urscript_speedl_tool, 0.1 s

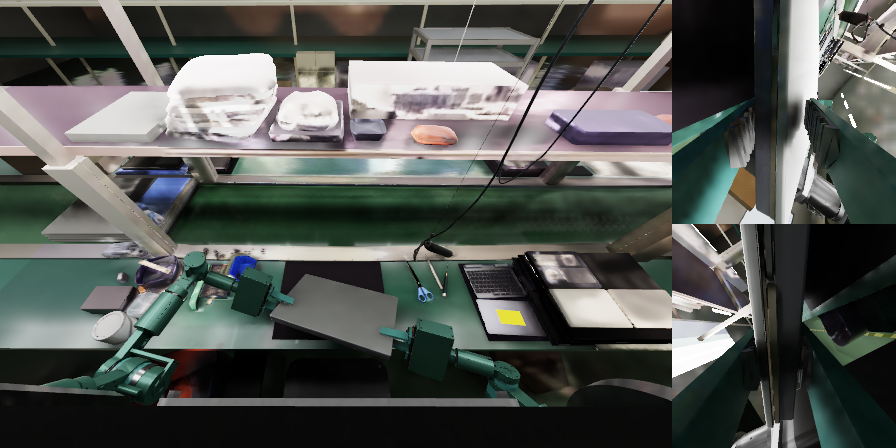R 136 684 156, -94 13 31, -4 87 -49, 23. L -163 720 256, 91 34 -22, 40 -83 38, 38. Base. Camera 821, 0 77 64, 100 0 0

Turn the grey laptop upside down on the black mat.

speedl(in_tool([0.015, -0.094, -0.017, 0.07, -0.16, 0.53]), a=5) # right
rq_move(255) # right
speedl(in_tool([-0.038, 0.111, -0.038, -0.40, 0.05, -0.45]), a=5) # left
rq_move(170) # left
set_base([0.000, 0.000, 0.00])
